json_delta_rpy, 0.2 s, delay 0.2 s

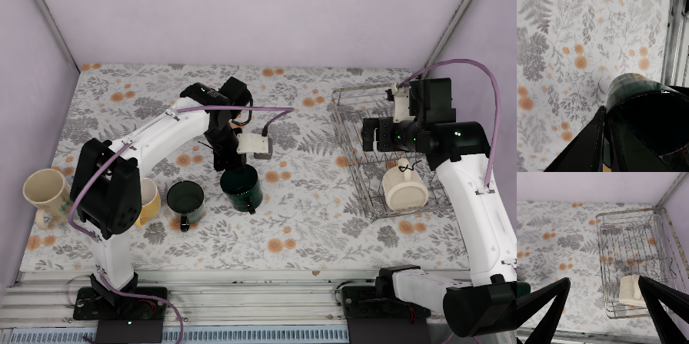R 302 -275 283, 64 4 -77, 6 -100 0, 93. L 283 37 153, -6 -34 -94, -100 -3 8, 6. Camera -187 37 939, 51 -5 -86, -1 -100 4

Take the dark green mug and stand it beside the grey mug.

{"right": {"position": {"x": -5.3, "y": -14.5, "z": -5.6}, "rotation": {"roll": -3.1, "pitch": 0.2, "yaw": 0.0}}, "left": {"position": {"x": -2.1, "y": -0.5, "z": -6.2}, "rotation": {"roll": 2.9, "pitch": -1.1, "yaw": -2.0}, "grip": 0.00}}
